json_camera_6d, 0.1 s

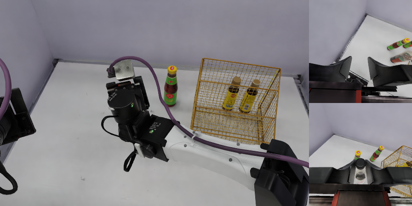R -70 -36 703, -13 -67 73, 98 -22 -2, 30. L -329 43 558, -32 -32 89, 93 -28 23, 54. Camera 777, 0 -64 -77
{"right": {"position": [-0.070, -0.036, 0.703], "rotation": [-0.170, -0.710, -0.683, 0.976, -0.216, -0.019], "gripper": 0.030}, "left": {"position": [-0.329, 0.043, 0.558], "rotation": [-0.173, -0.906, -0.387, 0.932, -0.277, 0.232], "gripper": 0.054}}

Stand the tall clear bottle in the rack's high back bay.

{"right": {"position": [-0.062, -0.055, 0.677], "rotation": [-0.112, -0.689, -0.716, 0.985, -0.174, 0.013], "gripper": 0.000}, "left": {"position": [-0.329, 0.043, 0.558], "rotation": [-0.173, -0.906, -0.387, 0.933, -0.277, 0.232], "gripper": 0.054}}
